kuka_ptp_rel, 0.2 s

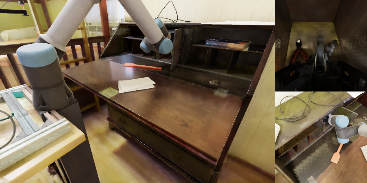R joints -198 -47 94 -183 -84 -14, 810 -101 41, 70 -12 -70, -7 -99 11, 16. Camera -102 -600 272, 63 61 -48, 69 -72 -1

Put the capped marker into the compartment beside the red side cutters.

PTP_REL {A1 0.05, A2 0.46, A3 -0.35, A4 -0.11, A5 -0.04, A6 0.03}
GRIP(0.0)
